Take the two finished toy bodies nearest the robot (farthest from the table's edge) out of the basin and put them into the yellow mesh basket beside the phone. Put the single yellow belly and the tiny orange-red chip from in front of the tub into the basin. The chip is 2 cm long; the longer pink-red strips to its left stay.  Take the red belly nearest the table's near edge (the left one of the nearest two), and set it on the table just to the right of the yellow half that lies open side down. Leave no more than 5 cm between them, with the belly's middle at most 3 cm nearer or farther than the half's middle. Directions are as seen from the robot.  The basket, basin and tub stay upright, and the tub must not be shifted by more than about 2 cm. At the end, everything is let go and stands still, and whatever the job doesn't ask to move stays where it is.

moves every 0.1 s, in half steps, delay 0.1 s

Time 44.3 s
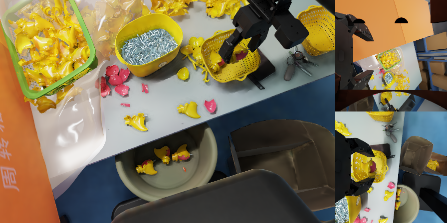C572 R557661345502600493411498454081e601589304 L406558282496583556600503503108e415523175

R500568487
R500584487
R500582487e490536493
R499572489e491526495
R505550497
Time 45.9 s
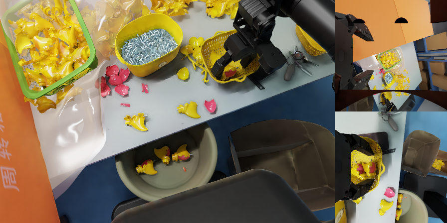C572 R557684342502600494411499454091e598600301 L406558282496583556600503503108e415523175

hold
R499478502
R499456502
R493420508502506501495
R487396509504510501495
R442414506508518502486
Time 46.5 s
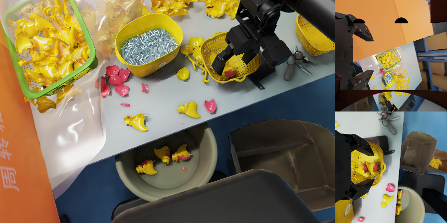C572 R555673342501600493410498457089e600595302 L406558282496583556600503503108e415523175

R396444500511524503488
R366476489510522503482e475490513
R359490489508520502488e454498520
R378520491510522503484
R394546491509526505489
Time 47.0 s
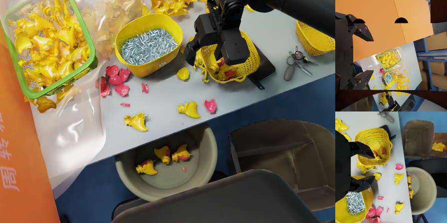C572 R529664343499600502402500478069e598590304 L406558282496583556600503503108e415523175

R438556490505520504493
R470550489503512503500
R493528496502506501500
R497510495
hold
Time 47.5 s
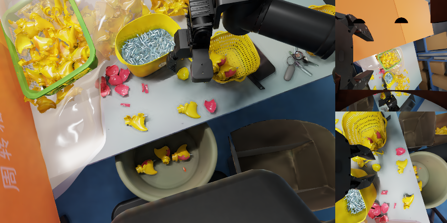C572 R518674342498600506400499491061e594596304 L406558282496583556600503503108e415523175

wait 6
R499518502500500500492
R499536504500502500492
R502554501500500500492
R502558501500500500495
R502550499
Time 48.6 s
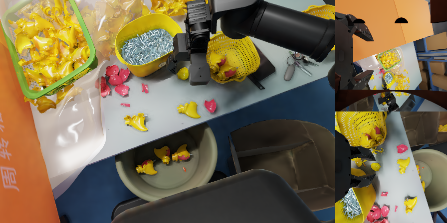C572 R517681343497600508400498492053e593598304 L406558282496583556600503503108e415523175

R501538496
R503522497
R503510497
hold
hold
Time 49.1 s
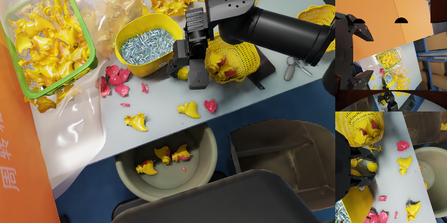C572 R517687343497600507400498492051e591600304 L406558282496583556600503503108e415523175

hold
R501502498498500499460
R500502500498500499460
R500500500500500500460
R500500500500500500464
R501500498500500500464
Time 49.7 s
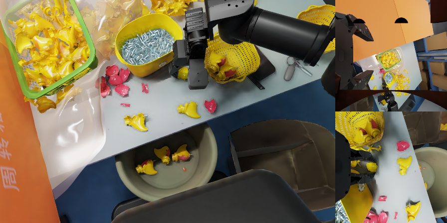C572 R517687343498600507400498492037e591600304 L406558282496583556600503503108e415523175

R502500501500500500464
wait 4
R501480498
R501460498
R494432479
R492416458
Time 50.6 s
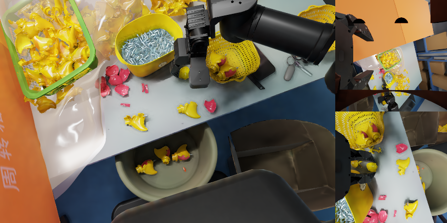C572 R518682342499600506400499492037e593599303 L406558282496583556600503503108e415523175

R485438416499496502490
R484468387
R484496366
R486506364
R487516362498494499490
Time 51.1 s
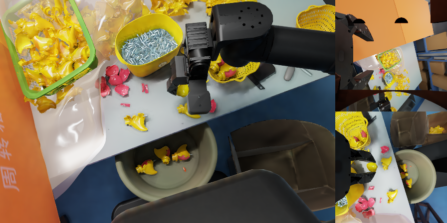C572 R515673319498600507400498492037e602599300 L406558282496583556600503503108e415523175

R487522362
R486528364
R485534362
R486546364
R488556367496494501490
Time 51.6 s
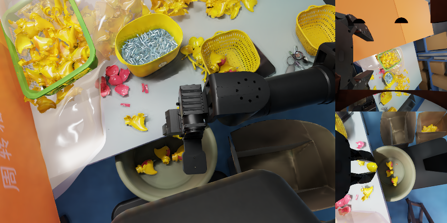C572 R512679288498600507400499491037e601609296 L406558282496583556600503503108e415523175

R490574380496494499490
R493590391496496499490
R497600420e471546477
R498602443e477534481
R501578475499498498490
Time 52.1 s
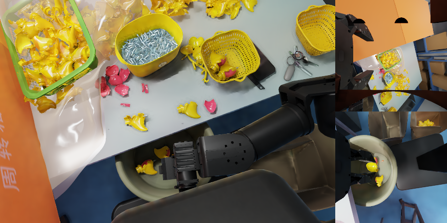C572 R510700264497600506401498488037e594622290 L406558282496583556600503503108e415523175

R502558486
R499528496
R499508496
R496498499
R496498499
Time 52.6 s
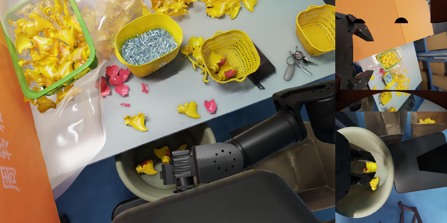C572 R510710261499600505401499488037e592626287 L406558282496583556600503503108e415523175

R496498499
R496498499
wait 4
R499520502
R499542502
R503570503
R502586501
R504582501
R506572502
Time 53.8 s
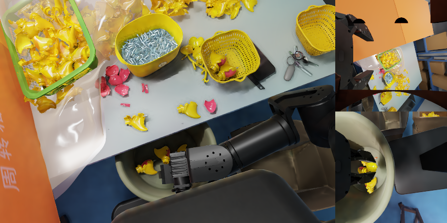C572 R509723262498600505401498488037e590628286 L406558282496583556600503503108e415523175

R506554502
R506542500
R503522497498498499514
R503508497500498500512
R502502499501500498510e505506491
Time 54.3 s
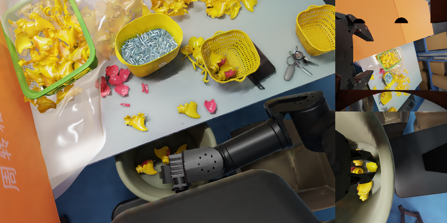C572 R509733263498600505401498487041e588631284 L406558282496583556600503503108e415523175

hold
hold
hold
hold
hold
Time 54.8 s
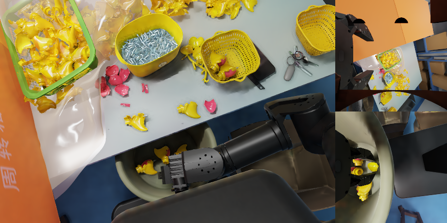C572 R509733262499600505401499487047e588631283 L406558282496583556600503503108e415523175

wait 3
R500478500
R501456498
R498430499499500502505
R498418499499500502505
R499410502499500502523
R501408504498500501521
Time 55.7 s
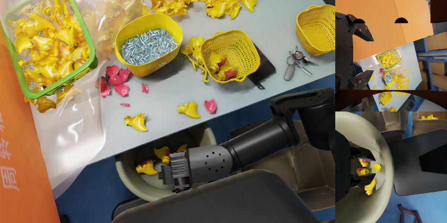C572 R510719262500600504401500487053e591628285 L406558282496583556600503503108e415523175

R506398508496500501533
R509390511498500501523e528470517
R507408511499500502531e523474513
R504432507497500503522
R505474506498500501518
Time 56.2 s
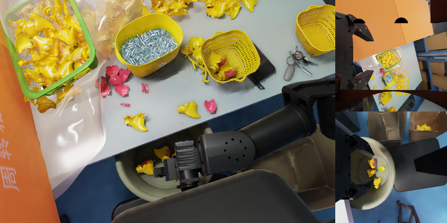C572 R513696263500600501401500487094e596622289 L406558282496583556600503503108e415523175

R504502507498500499509
R504510501e498490508
R503504503e498490508
R501500502
hold
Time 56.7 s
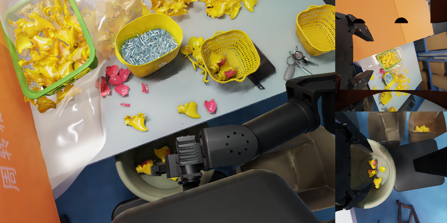C572 R513695264500600500401500487108e597620291 L406558282496583556600503503108e415523175

hold
hold
hold
hold
hold
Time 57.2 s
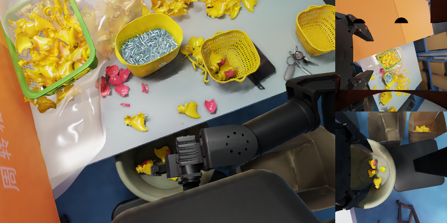C572 R513695264500600500401500487108e597620291 L406558282496583556600503503108e415523175

hold
hold
hold
hold
hold
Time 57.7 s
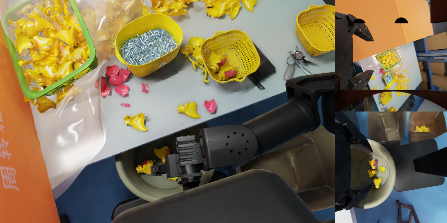C572 R513695264500600500401500487108e597620291 L406558282496583556600503503108e415523175

hold
hold
hold
hold
hold
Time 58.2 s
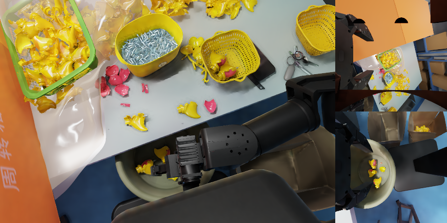C572 R513695264500600500401500487108e597620291 L406558282496583556600503503108e415523175

done
